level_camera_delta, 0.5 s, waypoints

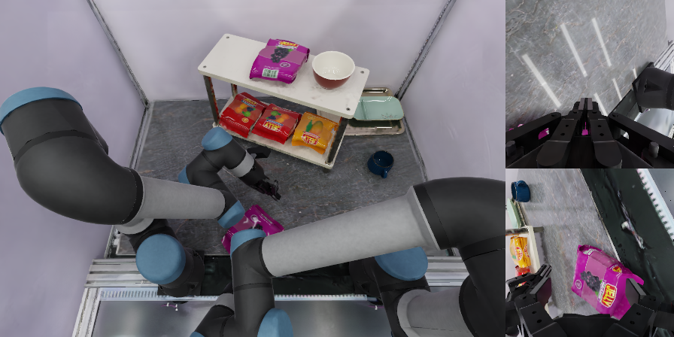R -28 785 140, 31 70 65, -39 71 -58, 85. L 36 835 379, 59 76 -27, 66 -65 -38, 1. Camera 947, -4 86 50, 100 5 0

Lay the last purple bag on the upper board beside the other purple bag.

R443551545518504491501 L475526468498583505499
